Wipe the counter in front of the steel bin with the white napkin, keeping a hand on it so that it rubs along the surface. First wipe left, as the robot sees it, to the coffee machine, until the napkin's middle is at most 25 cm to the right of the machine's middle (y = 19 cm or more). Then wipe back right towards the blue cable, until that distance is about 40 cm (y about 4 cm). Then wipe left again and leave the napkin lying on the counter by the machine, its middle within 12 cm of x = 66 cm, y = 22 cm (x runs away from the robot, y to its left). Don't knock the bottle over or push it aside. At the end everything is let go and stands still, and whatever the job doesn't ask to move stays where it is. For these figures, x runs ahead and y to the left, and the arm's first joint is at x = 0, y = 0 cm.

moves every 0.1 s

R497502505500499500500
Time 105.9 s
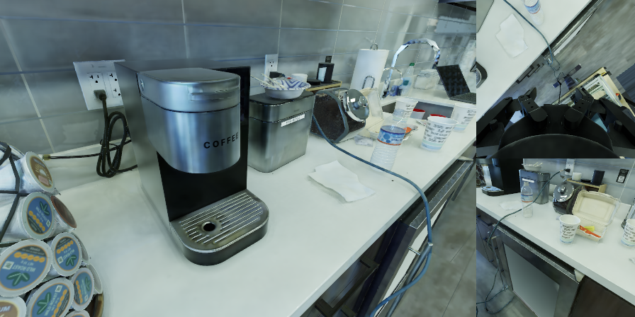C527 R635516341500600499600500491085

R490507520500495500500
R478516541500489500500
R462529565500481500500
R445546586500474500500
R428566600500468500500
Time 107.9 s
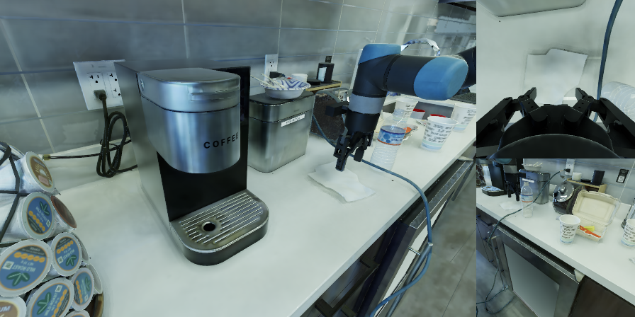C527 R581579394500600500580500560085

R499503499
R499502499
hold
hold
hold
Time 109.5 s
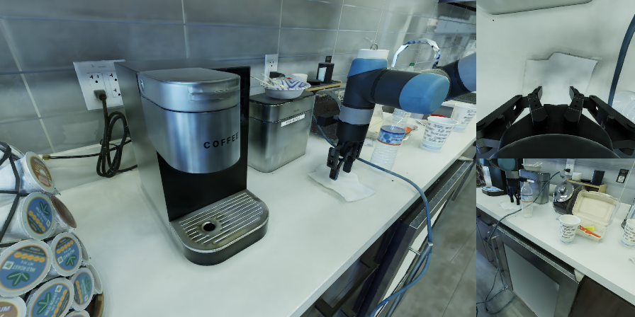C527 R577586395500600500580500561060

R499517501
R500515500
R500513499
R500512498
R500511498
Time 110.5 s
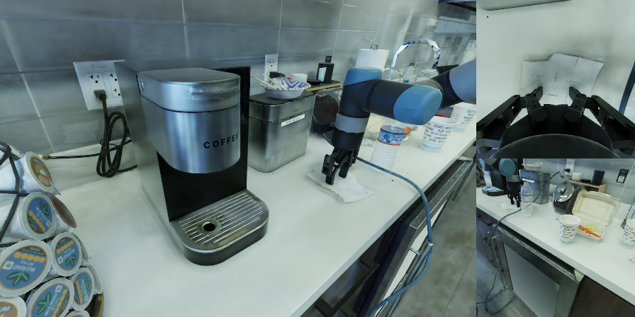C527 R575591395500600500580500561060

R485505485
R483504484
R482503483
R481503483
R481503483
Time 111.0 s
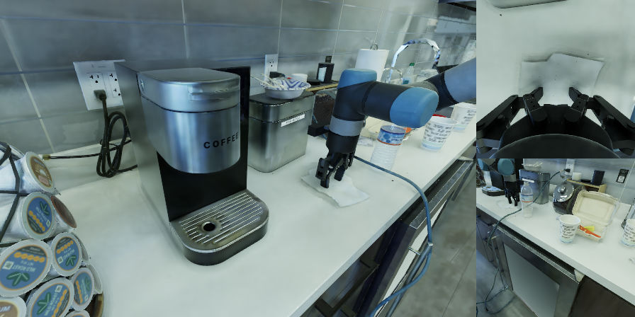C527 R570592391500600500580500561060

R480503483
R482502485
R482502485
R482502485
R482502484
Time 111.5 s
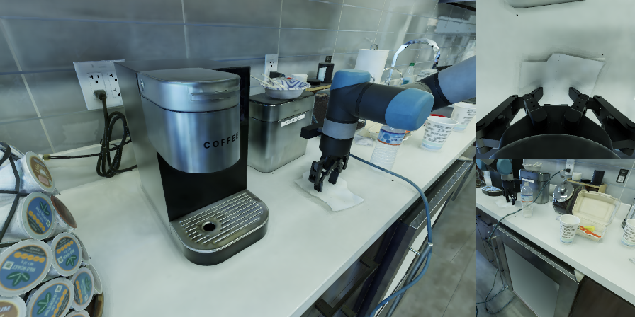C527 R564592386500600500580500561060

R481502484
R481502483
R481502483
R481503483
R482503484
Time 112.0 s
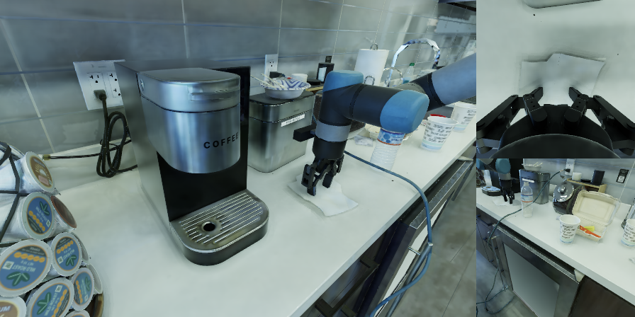C527 R558592382500600500580500561060

R482503485
R482502485
R482502484
R481502484
R481502484
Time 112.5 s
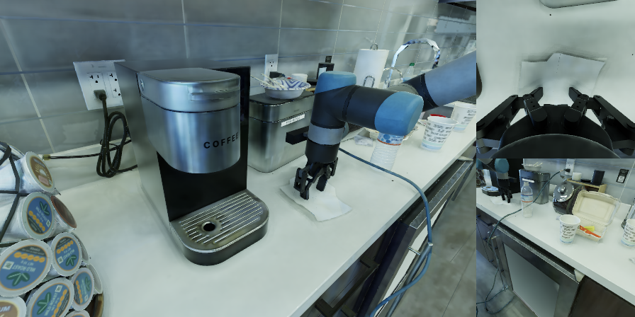C527 R553592378500600500580500561060

R481502484
R481502484
R482503484
R484503485
R485503486
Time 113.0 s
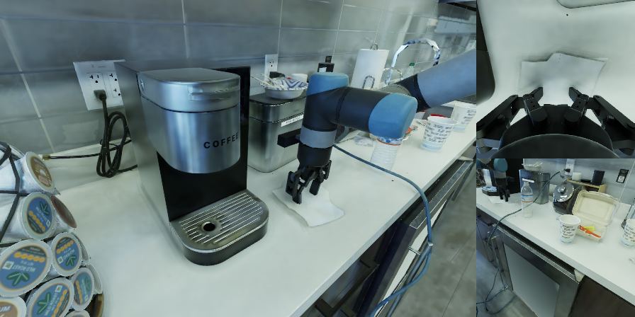C527 R548592374500600500580500561060

R487502488
R489502490
R494502494
R500502498
R506503502
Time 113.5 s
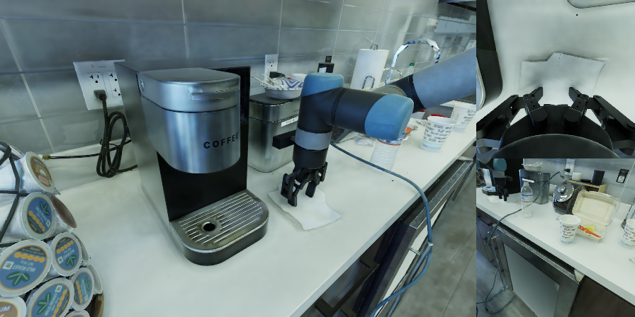C527 R544592371500600500580500561060

R510503505
R515503508
R518502511
R520501513
R522500514
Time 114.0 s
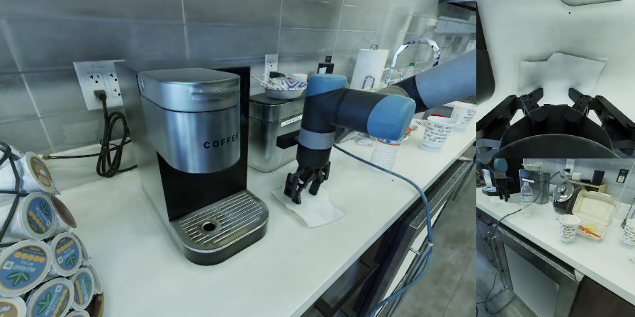C527 R548592373500600500579500561060

R522500515
R523499515
R521499514
R521499514
R522499514
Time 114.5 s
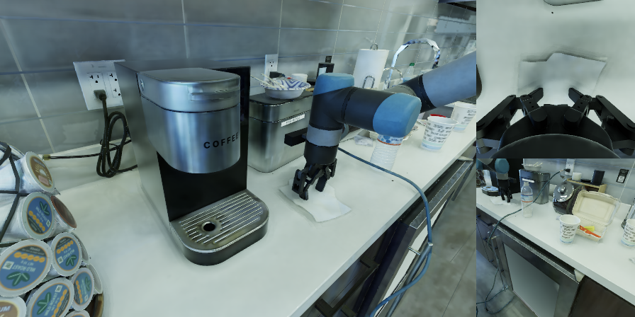C527 R553592378500600500579500561060

R522499515
R523499515
R523499515
R523499515
R521499514
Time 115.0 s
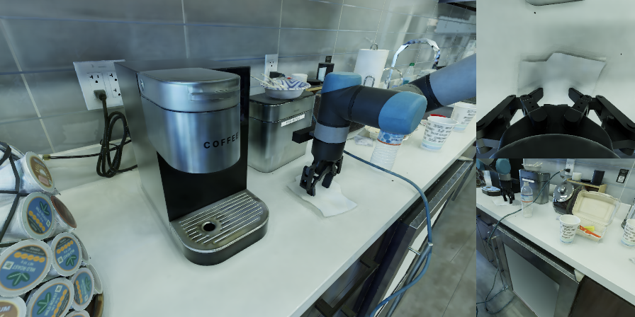C527 R559592382500600499579500561060

R521499514
R521499514
R522499514
R523499515
R523499515
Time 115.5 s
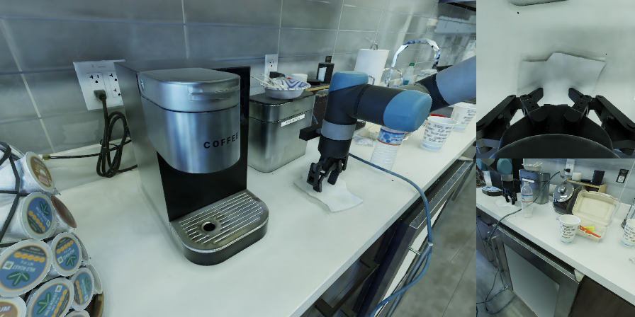C527 R565592387500600499579500561060

R523499515
R522499514
R522499514
R522499514
R522499514
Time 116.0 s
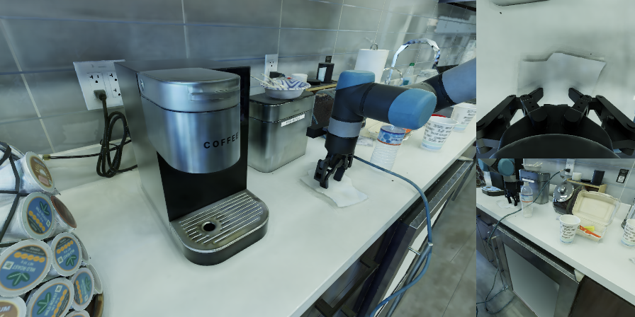C527 R571592391500600499579500561060

R522499514
R522499514
R521499514
R520499513
R520499512
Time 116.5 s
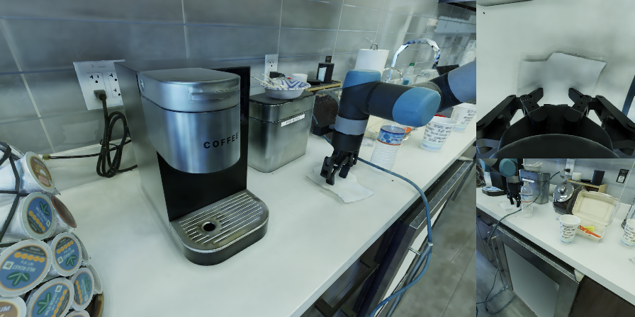C527 R576592395500600499579500561060

R517499510
R515499509
R509499505
R504499501
R498499497
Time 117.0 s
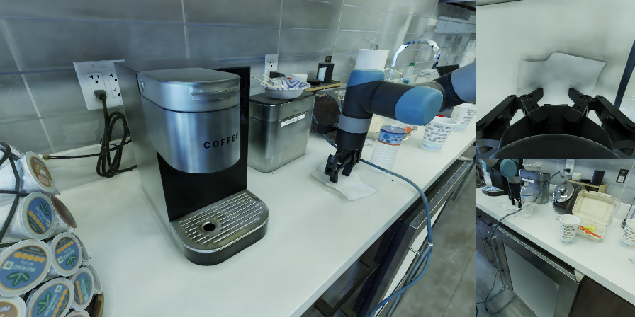C527 R579592398500600499579500561060

R494499494
R489499490
R485499488
R482499487
R481499486
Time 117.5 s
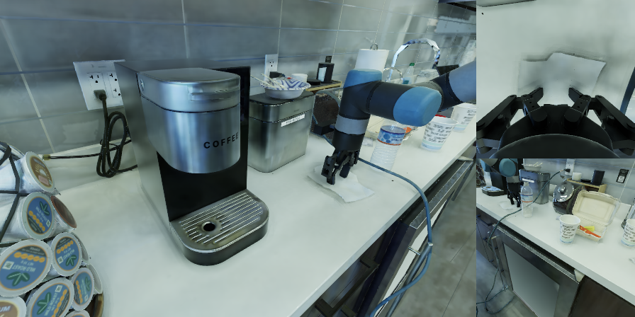C527 R576592395500600500580500561060

R480500486
R480501485
R481502486
R481502485
R481502485
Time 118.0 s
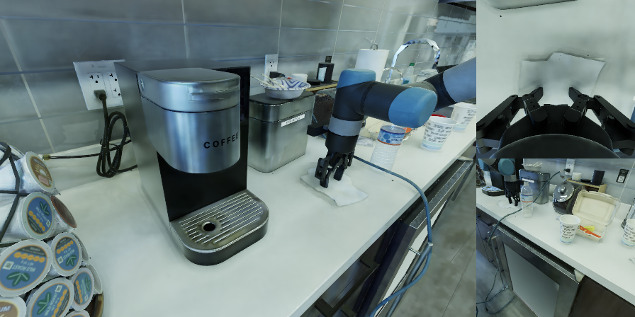C527 R570592392500600500580500561060

R481502485
R480502485
R480502485
R480502485
R481502485
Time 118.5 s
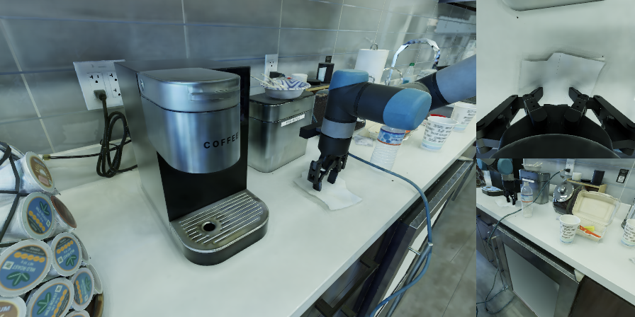C527 R564592387500600500580500561060

R481502485
R481502485
R481502485
R481502485
R480503485
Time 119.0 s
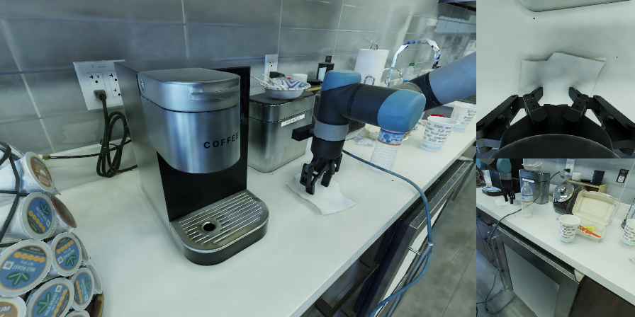C527 R558591383500600500580500561060

R480503485
R481503485
R481503485
R482502485
R482502486
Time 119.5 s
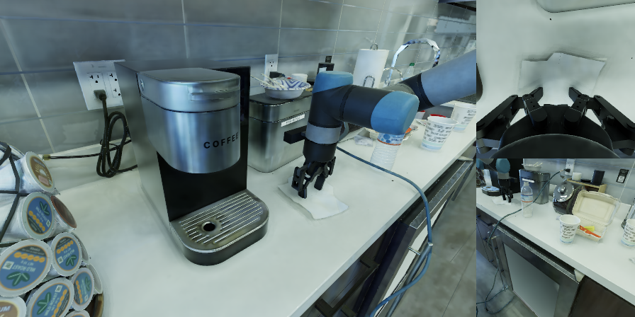C527 R552592379500600500580500561060

R483502486
R484502487
R486502488
R487502489
R489503490
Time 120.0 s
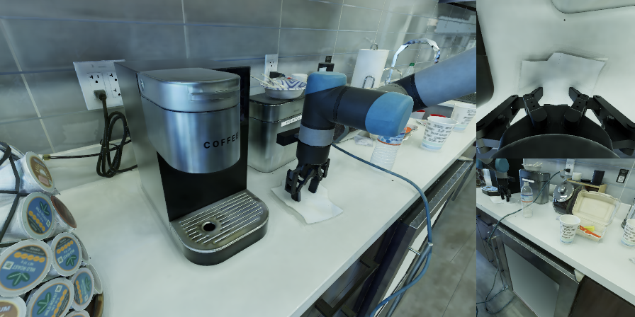C527 R547591375499600500580500561060

R490503491
R491503492
R492503493
R493502493
R494502494
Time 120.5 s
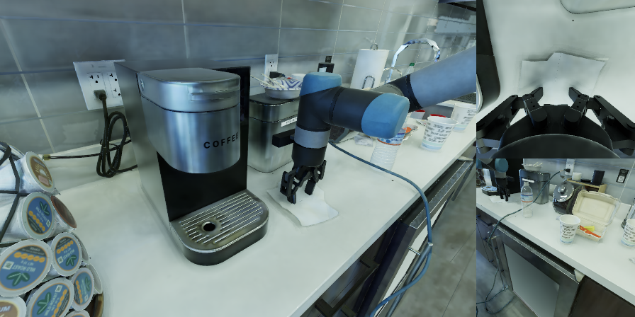C527 R544592373499600500580500561060

R494502494
R495502495
R496502496
R498501497
R499500497
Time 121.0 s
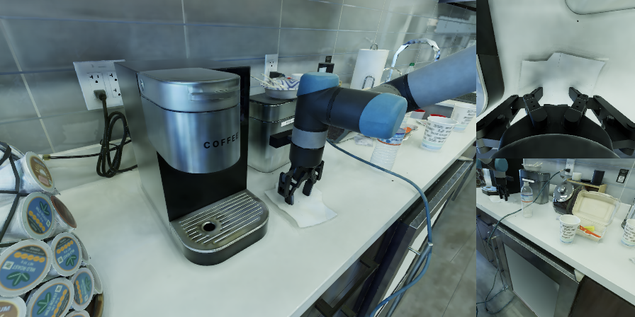C527 R542591372500600500580500561060

R500495498
R500491498
R501491498
R501492499
R501494499
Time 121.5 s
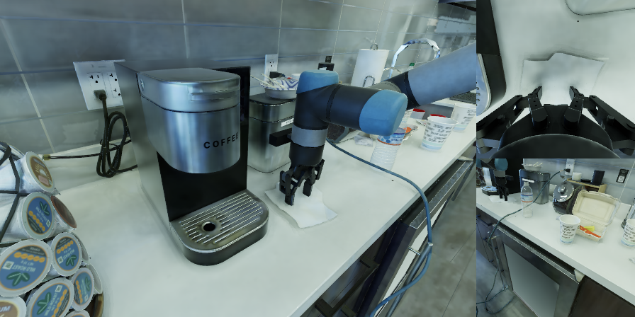C527 R542590372500600499580500561060

R500495500
R500495500
R500496500
R500497500
hold
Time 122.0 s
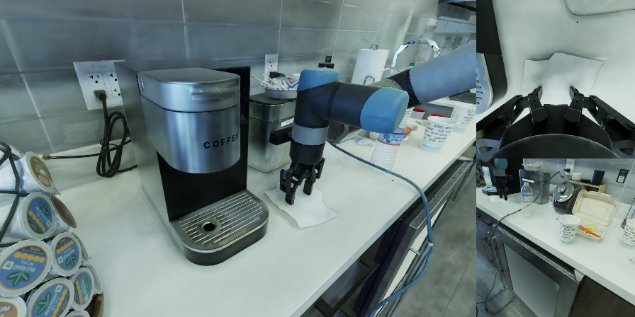C527 R543589372500600499580500560060

hold
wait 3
R500495500
R500489500
R500484500
R501480499500500500525
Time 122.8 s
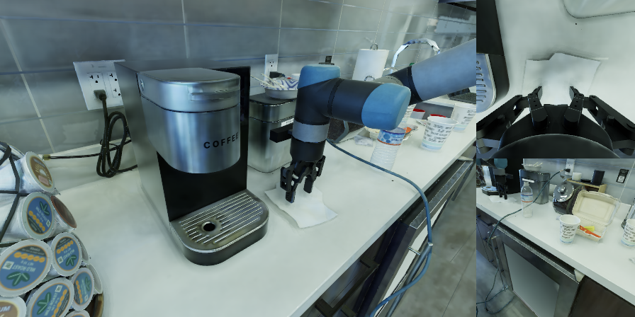C527 R543587372500600499580500560060

R503478498500500500525
R504477497500500500525
R505476497500500500525
R506476496500500500510
R507476496
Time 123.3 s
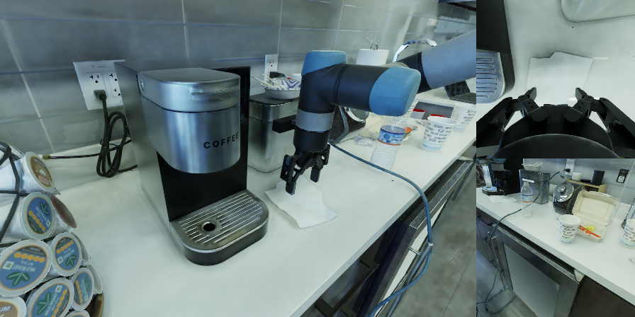C527 R544580371500600499580500560085

R508476495
R509477495
R510478494
R511478494
R511479493
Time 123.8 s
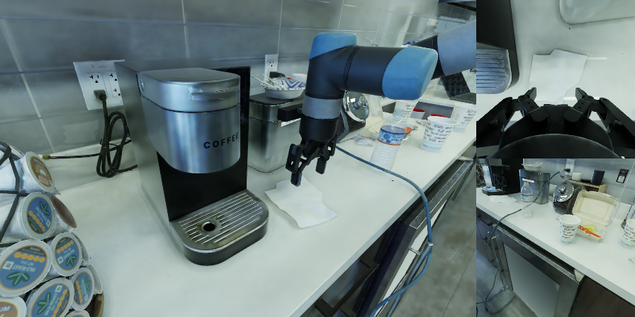C527 R546573369500600500580500561085

R511479493
R511480494
R509486496
R507491497
R505496499
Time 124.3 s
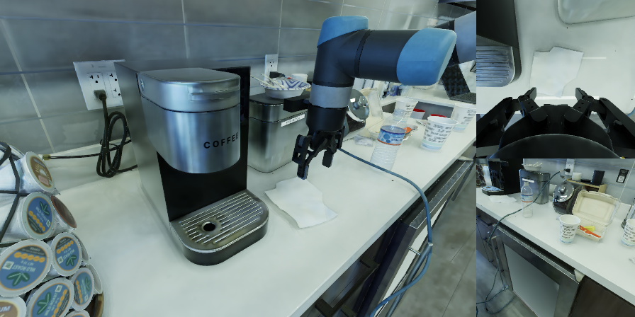C527 R548568367500600500580500561085

R503499499
R503500500
R502501500
R502501500
hold
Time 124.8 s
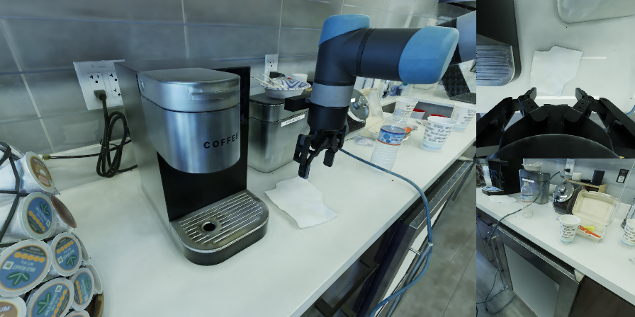C527 R549567367500600500580500560085

hold
hold
hold
hold
hold
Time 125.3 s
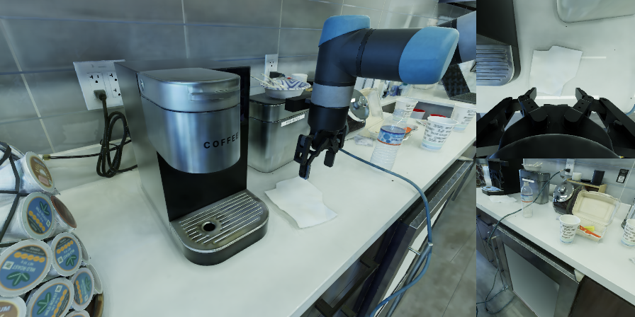C527 R549568367500600499580500560085

hold
hold
hold
hold
hold
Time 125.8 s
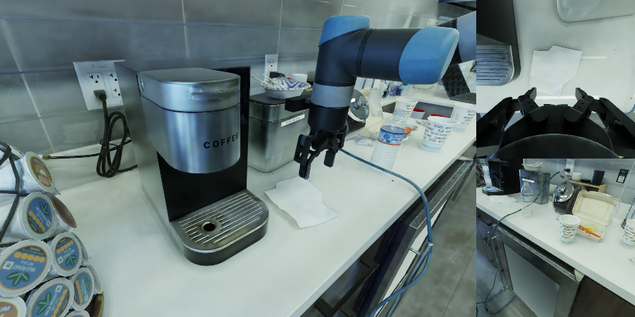C527 R549568367500600499580500560085

done
